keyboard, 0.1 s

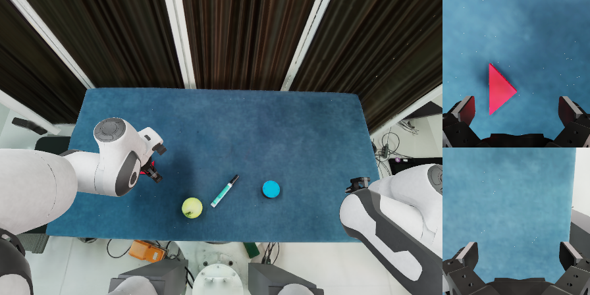R 399 737 94, 0 100 0, -2 0 -100, 85. L -250 812 231, -1 100 0, 72 1 -69, 85. Camera 869, 0 93 36, 100 0 0

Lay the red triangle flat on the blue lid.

L> a1 f5
